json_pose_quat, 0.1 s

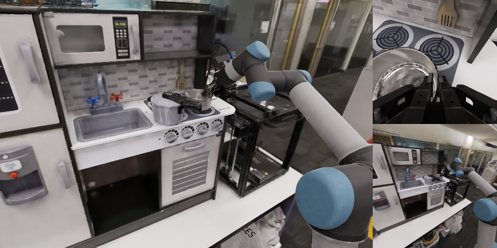R 768 -88 586, 69 12 -71, 17 -98 0, 7. Camera 143 555 920, 66 -57 -48, -63 -77 4
{"arm": {"position": [0.768, -0.088, 0.586], "rotation": [0.033, -0.922, -0.080, -0.378], "gripper": 0.007}}

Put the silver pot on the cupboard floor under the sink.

{"arm": {"position": [0.759, -0.089, 0.588], "rotation": [0.034, -0.921, -0.080, -0.379], "gripper": 0.000}}
